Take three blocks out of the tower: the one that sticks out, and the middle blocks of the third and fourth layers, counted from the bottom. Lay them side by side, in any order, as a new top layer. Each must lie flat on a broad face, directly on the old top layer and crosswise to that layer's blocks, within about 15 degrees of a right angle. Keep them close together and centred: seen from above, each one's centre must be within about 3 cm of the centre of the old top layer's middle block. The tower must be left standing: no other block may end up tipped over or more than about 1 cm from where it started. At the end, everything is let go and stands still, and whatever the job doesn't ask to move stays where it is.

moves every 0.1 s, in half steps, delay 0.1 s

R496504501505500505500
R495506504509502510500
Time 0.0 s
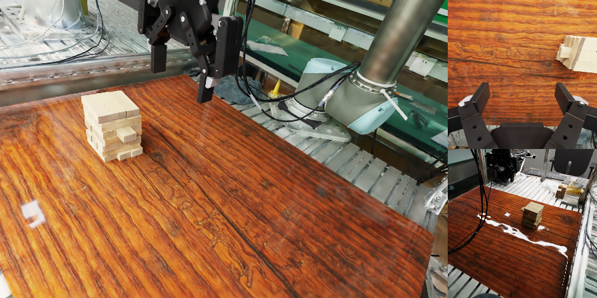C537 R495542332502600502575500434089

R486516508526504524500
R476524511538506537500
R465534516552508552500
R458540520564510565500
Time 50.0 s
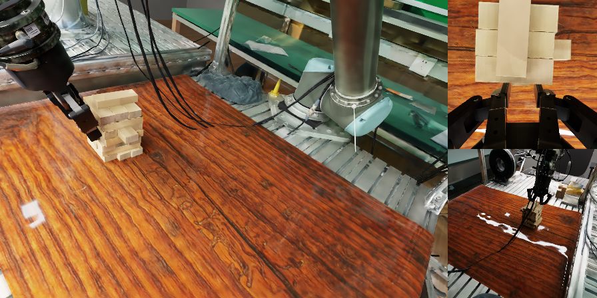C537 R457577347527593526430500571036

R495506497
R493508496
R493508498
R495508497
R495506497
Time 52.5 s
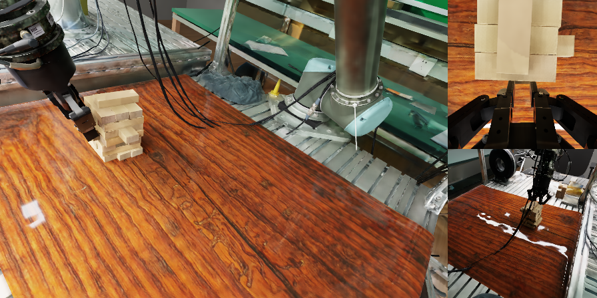C537 R456578346523594524429500571024

R485496490499500502500
R485500490501500498500
R488502493505500495500
R495506495506500492500
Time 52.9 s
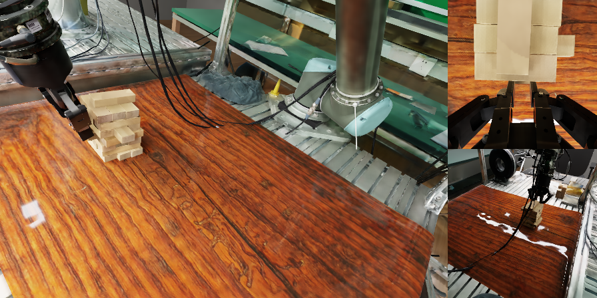C537 R454577345522595522429500571024

R497506497505500495500
R498504499
hold
hold
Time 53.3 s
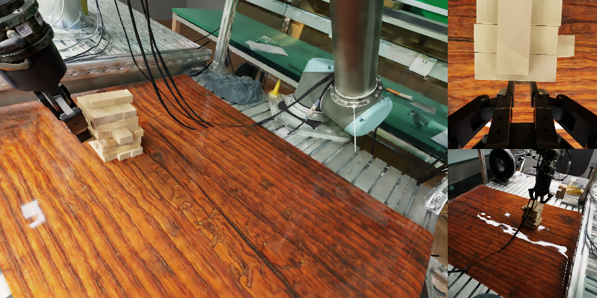C537 R454578345524594524429500571024

hold
hold
R500500500500500500512
R500500500500500500512
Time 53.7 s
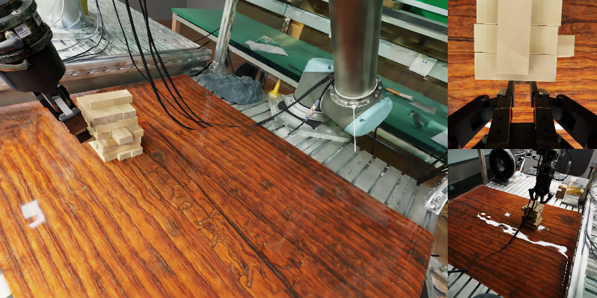C537 R454578345525594524430500571024

R500500500500500500512
R500500500500500500512
R502498501500500500507
hold
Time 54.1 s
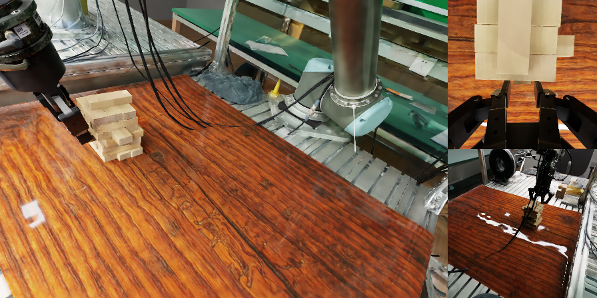C537 R454578345525594524430500571036

R505496505502500499500
R508494506
R512492511503500497500
R514492513
R516492514
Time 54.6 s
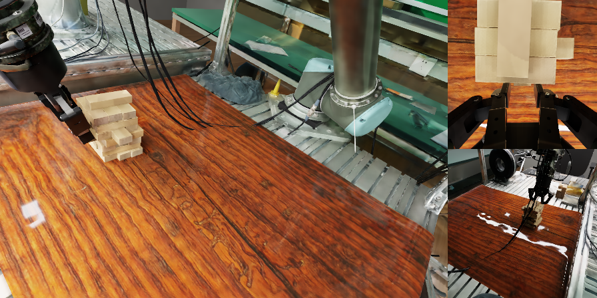C537 R454578345525593525429500571036

R515494515503500497500
R514494513
R510496512
R507496509
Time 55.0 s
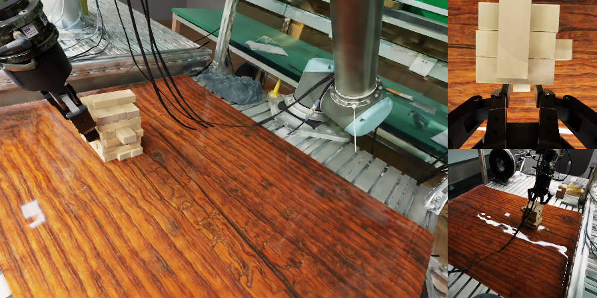C537 R456577347526593526429500571036

R504496505
R501498502
R498502501
R497504497
R495506495
R495506495
R495506497
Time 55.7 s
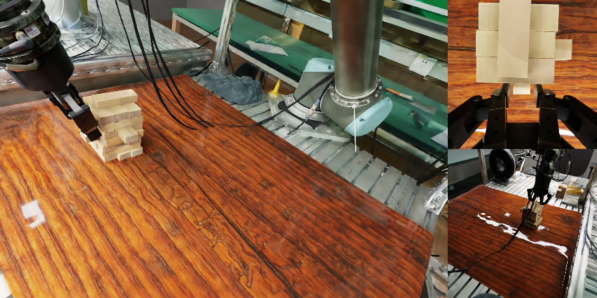C537 R456577347527593527429500571036

R497506497
R498504499
R498504499
hold
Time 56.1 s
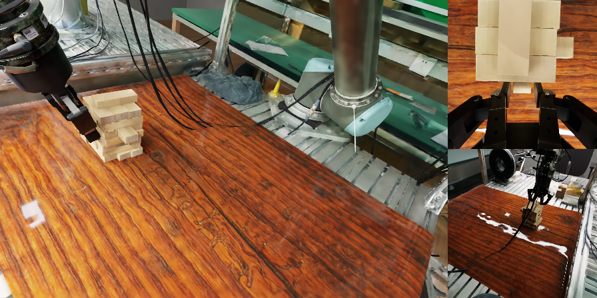C537 R456578347527593527429500571036

hold
hold
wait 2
R502498499500500500487
R502498499500500500487
